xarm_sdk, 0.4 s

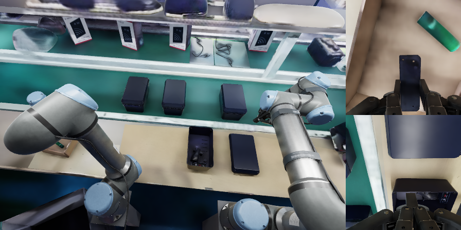R 411 -370 279, 0 37 -93, -100 0 0, 0. L 378 688 47, 1 1 -100, -23 97 0, 27. Camera -117 6 1022, 57 4 -82, 9 -100 2
right.set_servo_cartesian([410.8, -370.0, 278.7, 179.8, 21.8, -90.2])
right.set_gripper_position(0)
left.set_servo_cartesian([378.0, 688.4, 47.3, 179.7, 0.4, -166.5])
left.set_gripper_position(263)

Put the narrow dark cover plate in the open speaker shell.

right.set_servo_cartesian([410.9, -370.0, 278.8, 179.8, 21.8, -90.2])
left.set_servo_cartesian([378.0, 689.7, 75.9, 179.6, 0.5, -166.5])
left.set_gripper_position(0)
